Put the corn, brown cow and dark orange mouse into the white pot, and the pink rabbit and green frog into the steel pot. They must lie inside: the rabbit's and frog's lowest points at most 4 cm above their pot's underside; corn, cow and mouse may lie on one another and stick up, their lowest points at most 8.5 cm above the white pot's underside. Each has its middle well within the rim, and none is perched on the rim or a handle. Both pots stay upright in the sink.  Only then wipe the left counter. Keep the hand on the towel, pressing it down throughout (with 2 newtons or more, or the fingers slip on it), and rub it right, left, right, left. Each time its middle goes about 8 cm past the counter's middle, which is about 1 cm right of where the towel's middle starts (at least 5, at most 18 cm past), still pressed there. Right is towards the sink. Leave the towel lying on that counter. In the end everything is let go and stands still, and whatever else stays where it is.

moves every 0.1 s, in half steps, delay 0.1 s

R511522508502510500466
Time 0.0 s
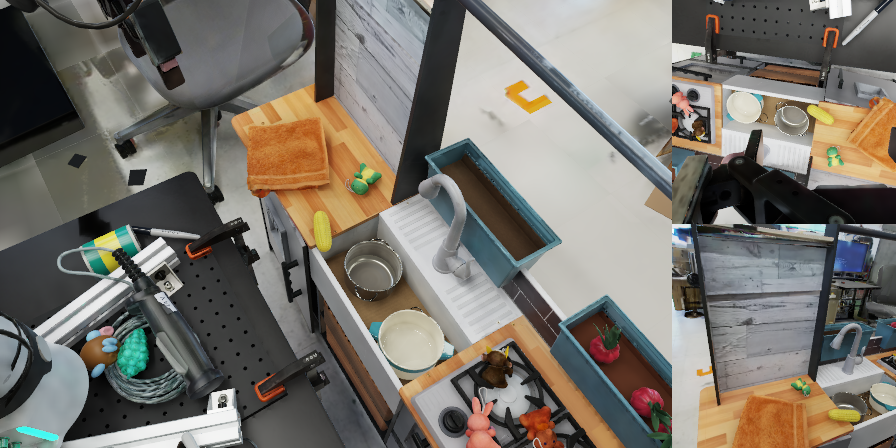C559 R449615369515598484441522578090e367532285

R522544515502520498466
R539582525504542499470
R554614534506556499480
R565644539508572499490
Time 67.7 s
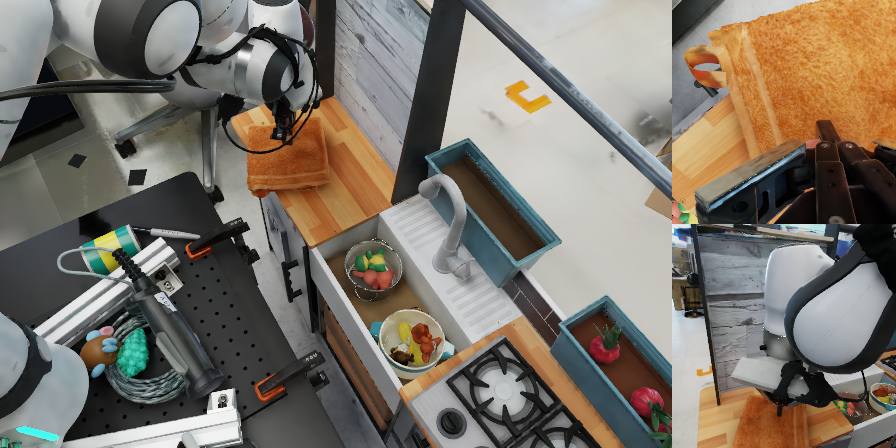C559 R472725438498600500514500599000e443578361

R510514517498506498500
R510514517500506498500
R508514517
R506510513
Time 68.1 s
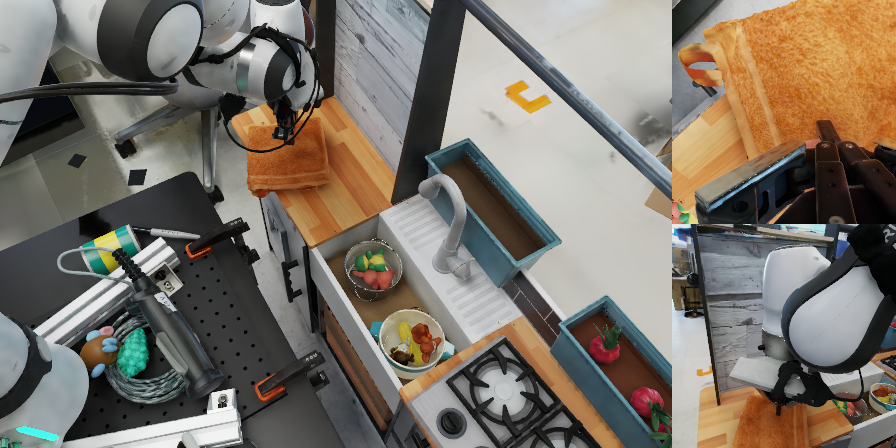C559 R473726439498600500515501599000e443580361

R503506506
hold
hold
R500496498
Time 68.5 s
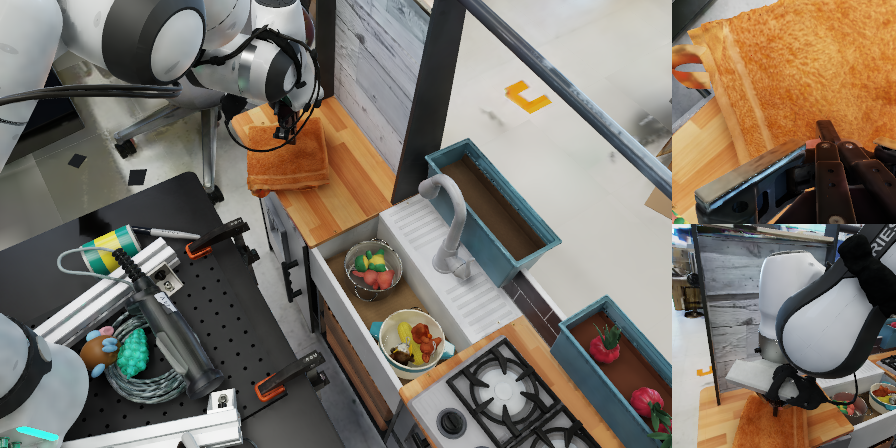C559 R474728441499600500516500599000e443582362

R501496496
R499496496
R499496496
R499496496
R499496496
R499496496
R499496496
R495524505
R492554515
R494576517
R499594522
R505586521
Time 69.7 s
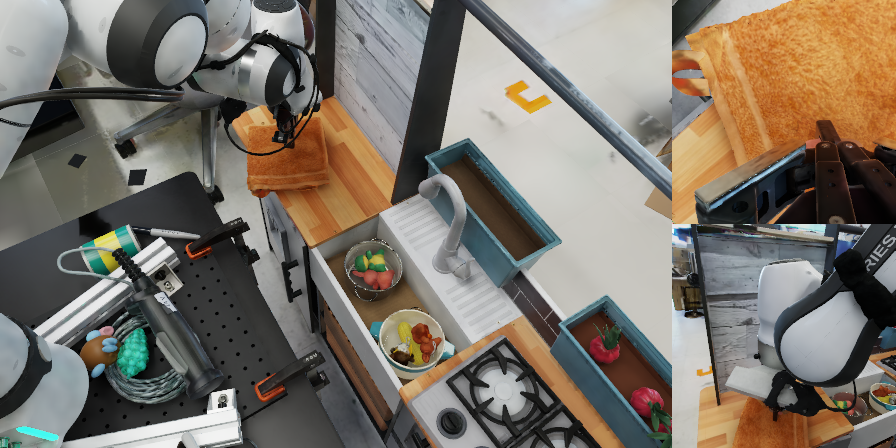C559 R472732440498600499516501599000e443585363

R507572521
R511548506
R513528492
R525522465
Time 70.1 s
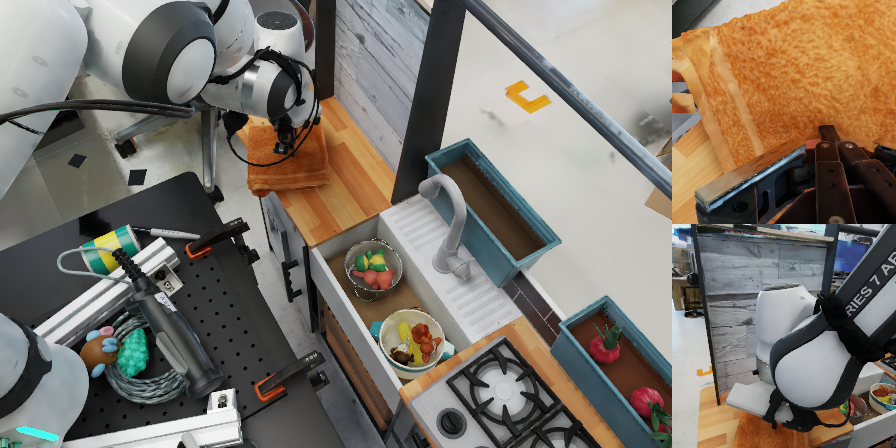C559 R472740440498600498516502599000e443592365

R535522438
R545520409
R550518386
R549516377
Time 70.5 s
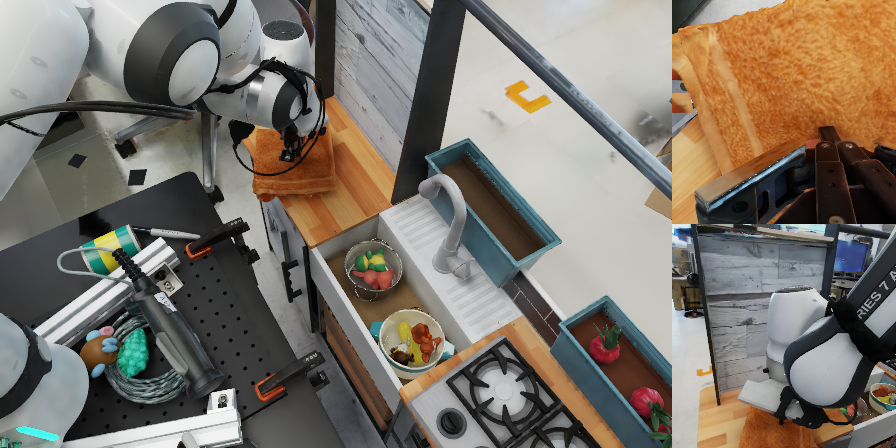C559 R477741435499600499518501598000e445591363

R543514377
R528512399500494500500
R515512419500494500500
R493518459500492500500
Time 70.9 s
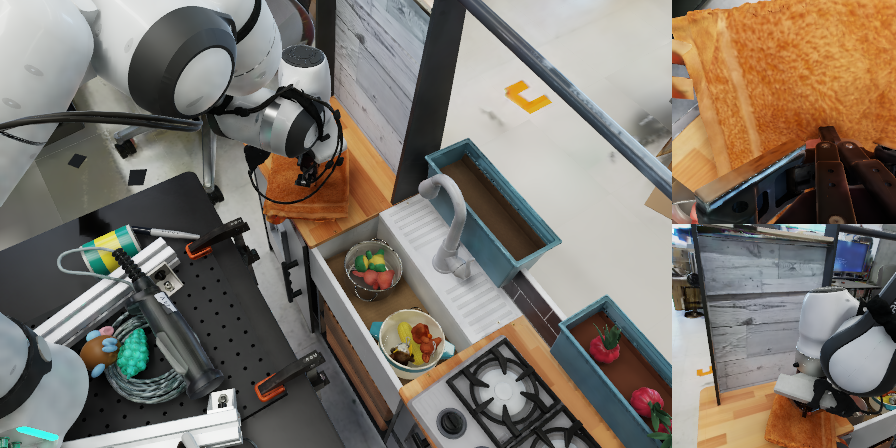C559 R485741421499600499519501598000e450587358

R481524491502492498500
R461528533502492498500
R445532563502494498500
R428534603
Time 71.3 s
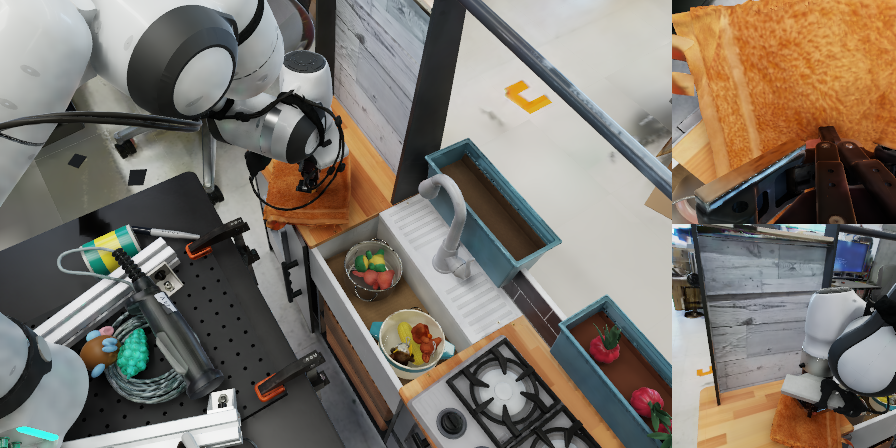C559 R485741419499600499518501598000e450586358

R416538632
R413536650
R414534656
R424530645
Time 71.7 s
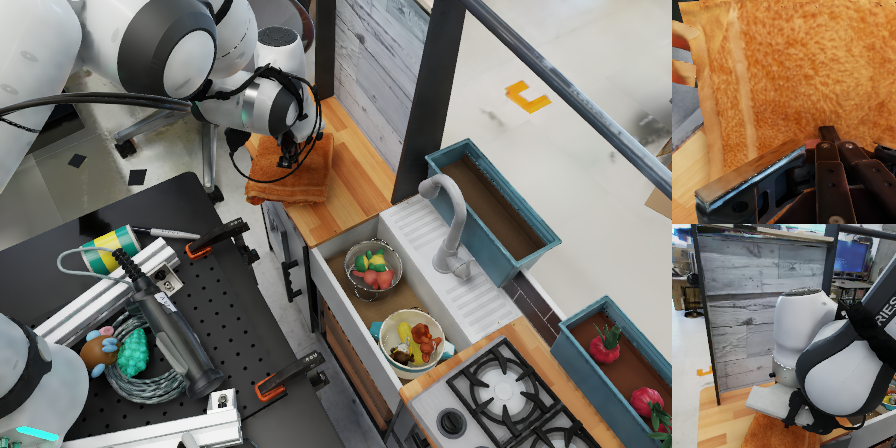C559 R473741436501600499516501599000e443590364

R436526633
R454522603
R469516579
R491516537
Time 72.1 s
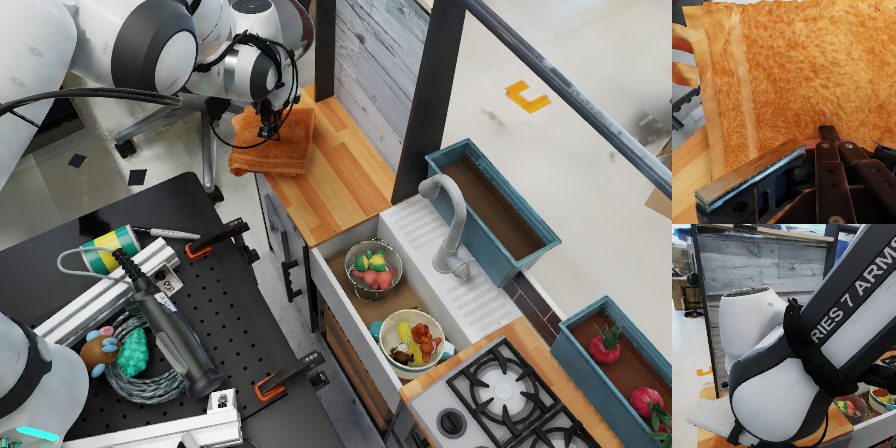C559 R463740453501600499515501599000e436597370

R507514507
R529512464
R544510431
R561508391
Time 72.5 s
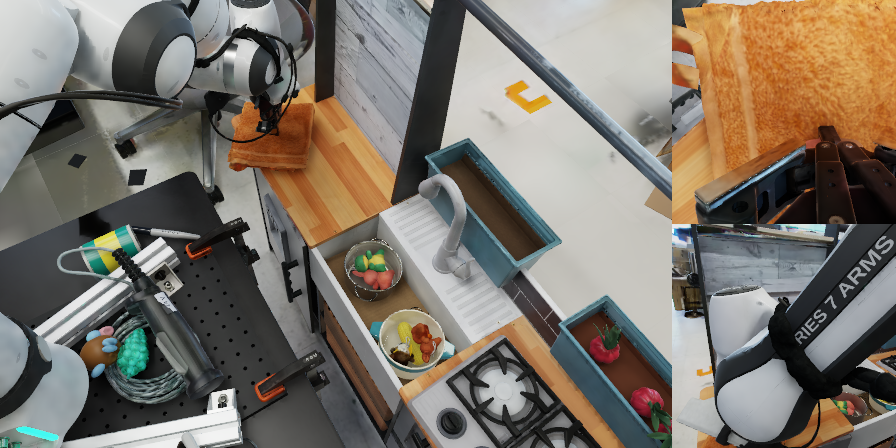C559 R464740454501600499516501599000e436598370

R571504362
R576502343e553432453
R573502332e553434449
R560504343502494502500
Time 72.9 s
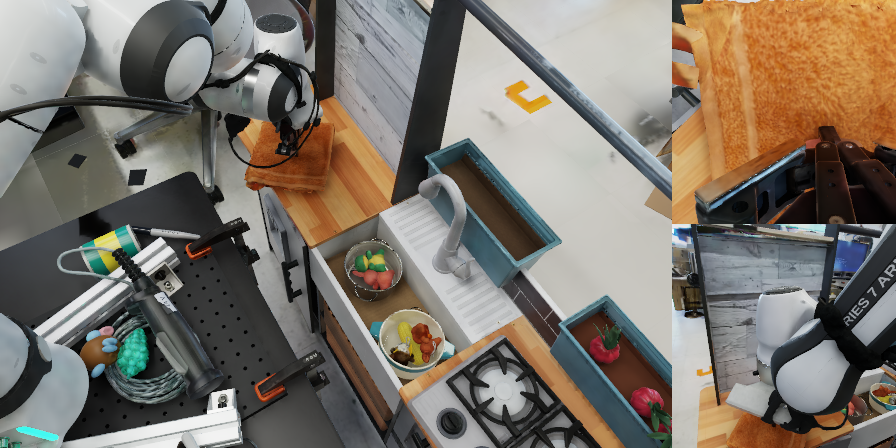C559 R476741438501600499519501598000e443592365

R546506357501496504500
R527510391501496504500
R515512417
R495518461502494502500
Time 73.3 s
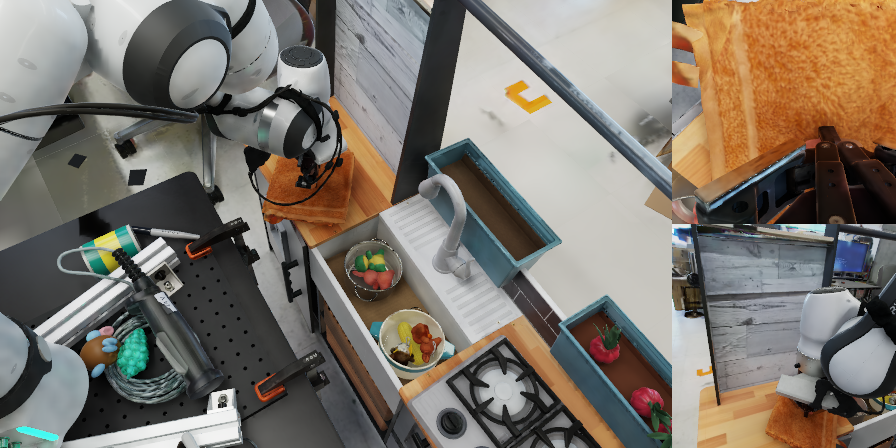C559 R486741419500600499519501598000e449586359

R480524495502494500500
R461528535502494500500
R445532567502494500500
R427534605
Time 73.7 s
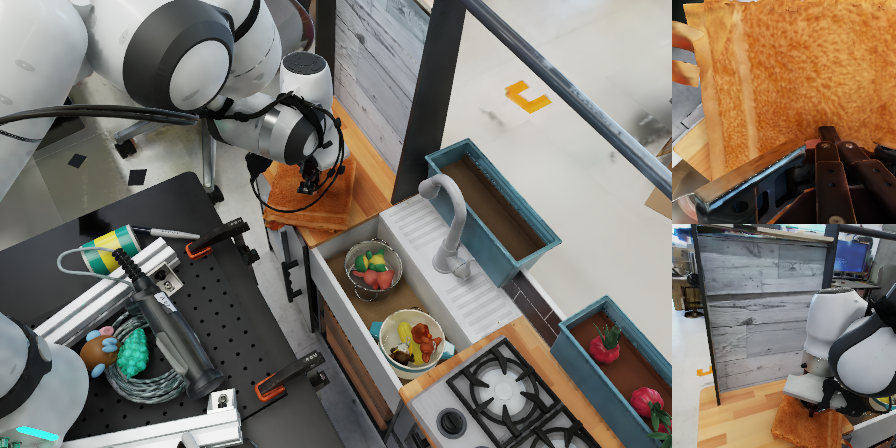C559 R485741418500600499518501598000e449586359

R418536632
R413534650
R412534656
R424530643
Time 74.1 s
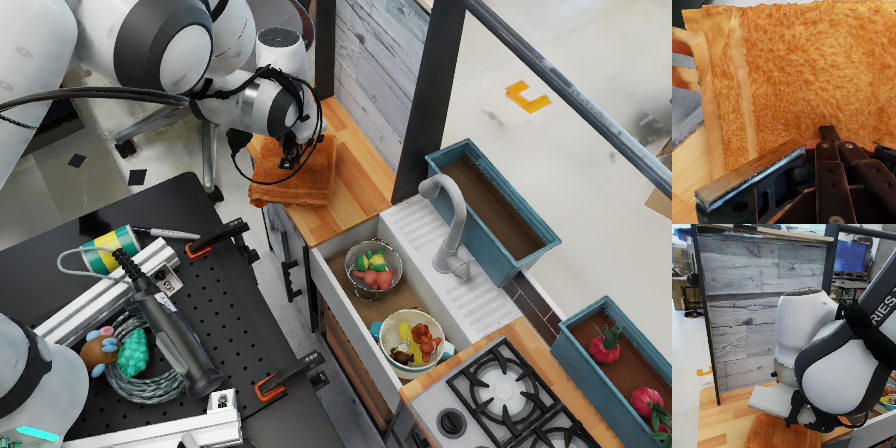C559 R474741435501600498515502599000e442590365

R436526631
R456520601
R470516577504504503500
R485518548504504503500
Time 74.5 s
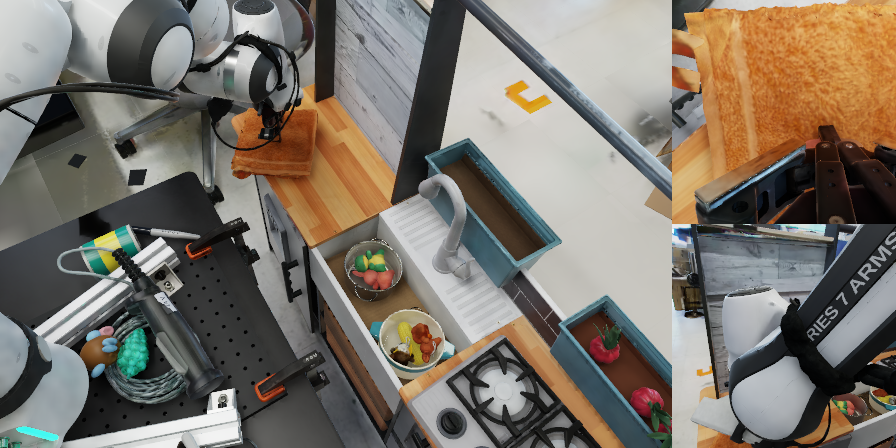C559 R464740452501600498515502599000e435596370

R494520527504504503500
R498498516
R498476512
R492434503501502504540
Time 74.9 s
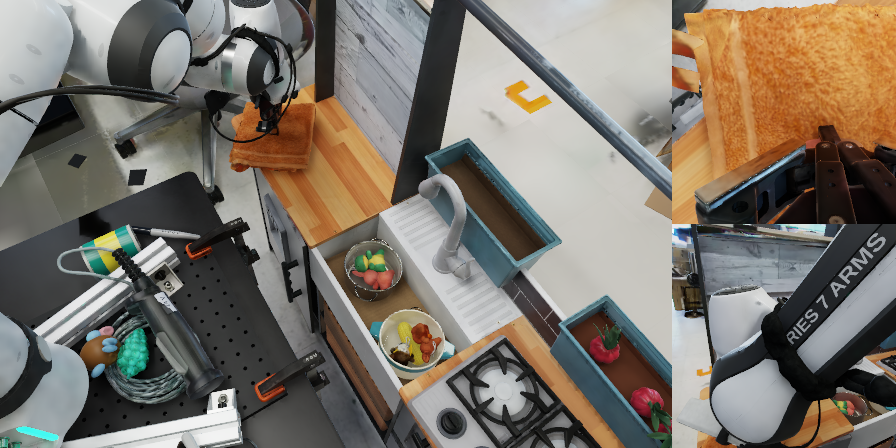C559 R463740455501600499515501599000e433597371

R485394492501502504540
R472372470501502504540
R461362448499502506540
R463398445497502506540
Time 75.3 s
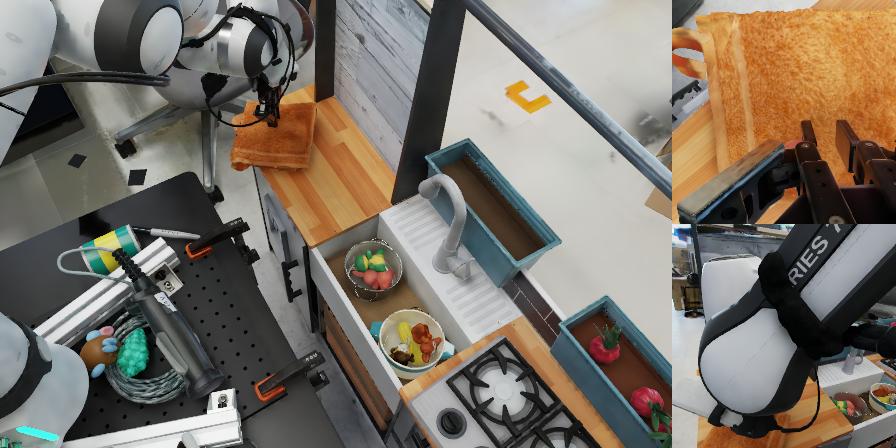C559 R463728457502600500515499599027e433589370

R468438451497502506540e489416474
R477474463499502506540e492452485
R483496474499502504540
R490504483502500502531
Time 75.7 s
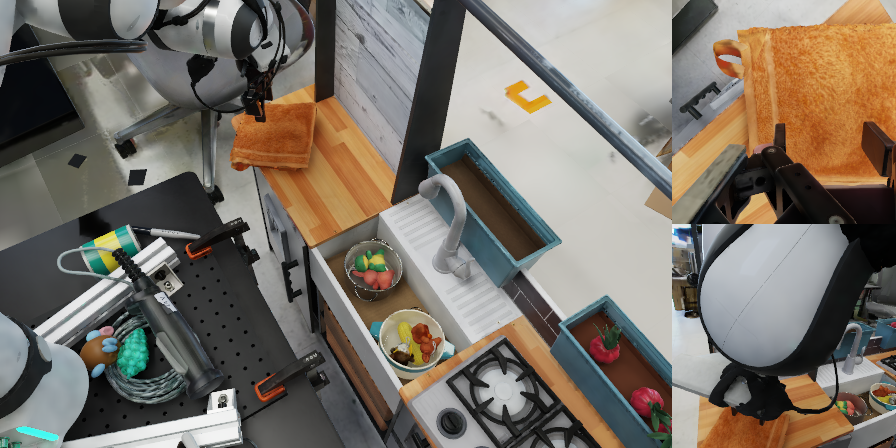C559 R460717452500600499517501599064e431577367

R495502491502498502522
R496500497504498501512
R499496504
R499496504
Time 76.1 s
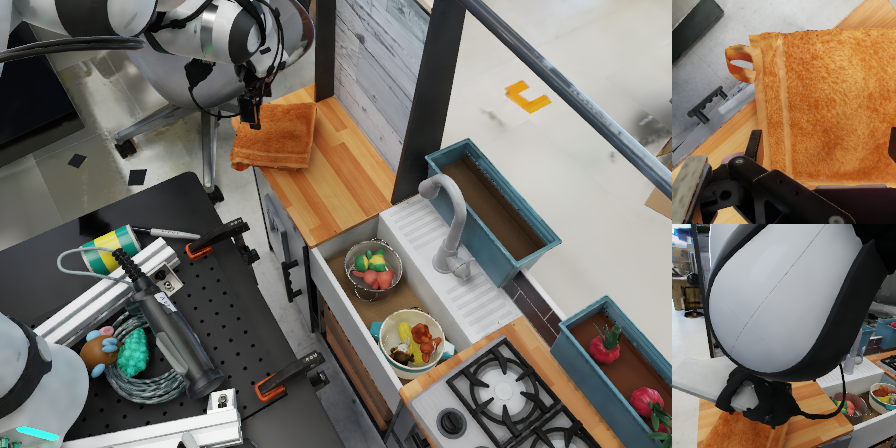C559 R459718450499600499517501599090e431576366

R499496504
hold
hold
hold
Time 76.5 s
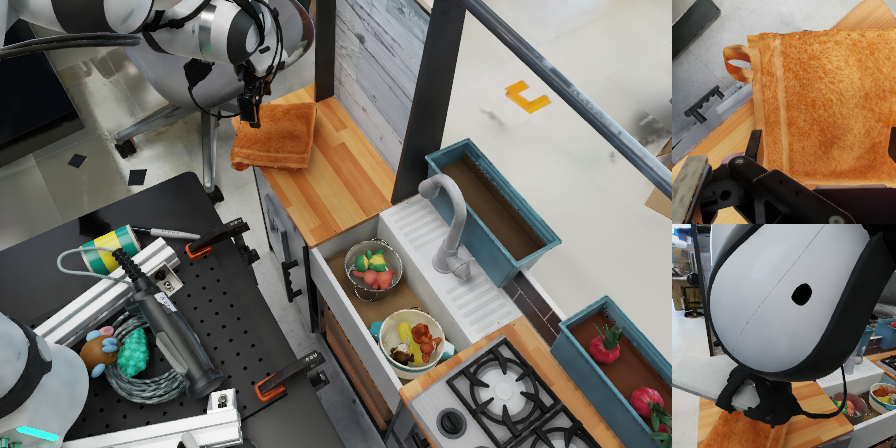C559 R459717451500600500516500599090e431575366

hold
hold
hold
hold
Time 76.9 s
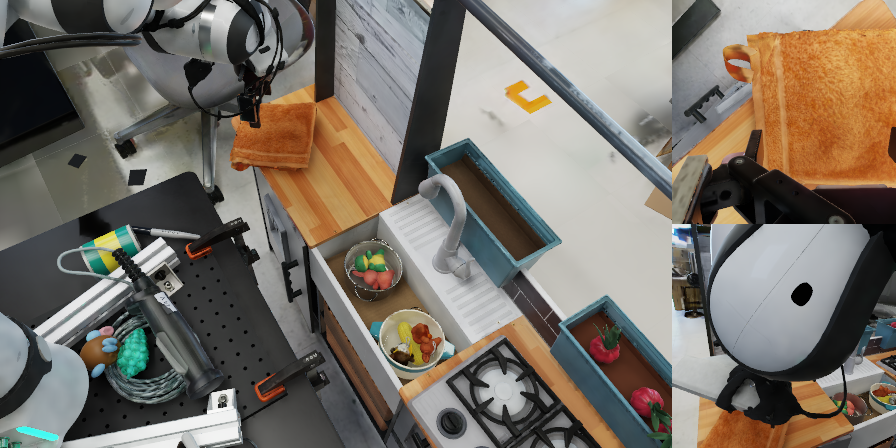C559 R459717451500600500516500599090e431575366

hold
hold
hold
hold
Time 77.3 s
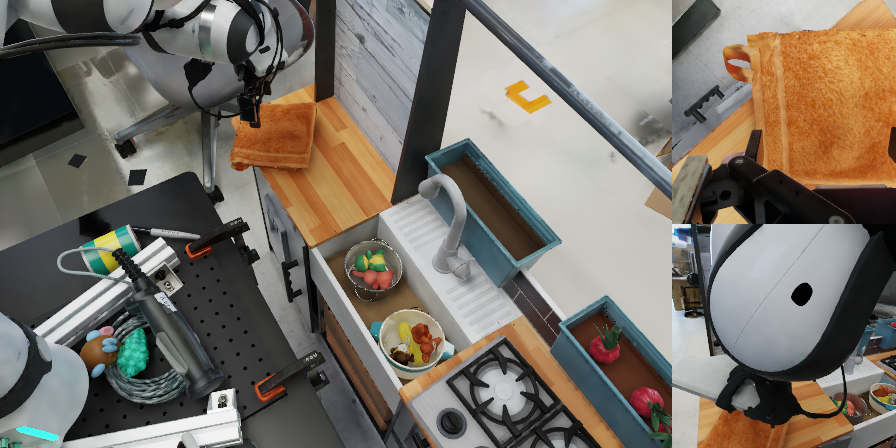C559 R459717451500600500516500599090e431575366

hold
hold
hold
hold
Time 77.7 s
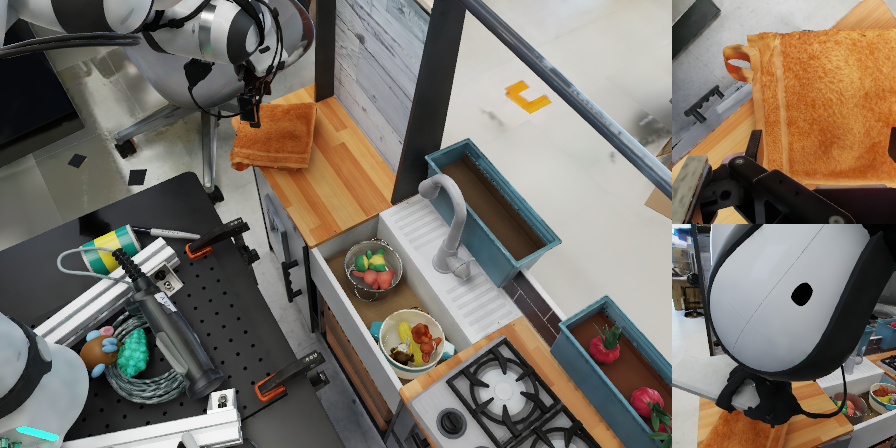C559 R459717451500600500516500599090e431575366

done
